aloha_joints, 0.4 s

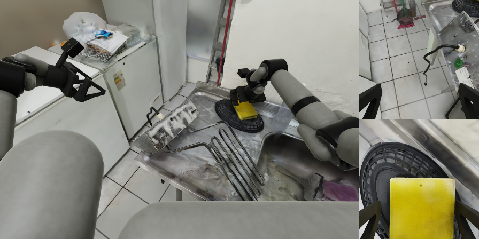R joints -33 16 -15 -73 30 69 0, 649 -205 66, 43 8 -90, 20 -98 0, 86. L joints 4 46 37 -129 9 55 -81, 520 329 244, 54 -55 -64, -71 -70 1, 89. Torso joints 706. Base. Camera 62 61 573, 69 0 -73, 0 -100 0
[0.075, 0.799, 0.638, -2.252, 0.149, 0.964, -1.406, 0.98, -0.580, 0.282, -0.263, -1.271, 0.525, 1.196, -0.002, 0.96, 0.706, 0.000, 0.000, 0.000]

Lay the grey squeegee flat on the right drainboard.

[0.075, 0.799, 0.638, -2.252, 0.149, 0.964, -1.406, 1.00, -0.529, 0.309, -0.254, -1.408, 0.564, 1.185, 0.032, 0.96, 0.706, 0.000, 0.000, 0.000]
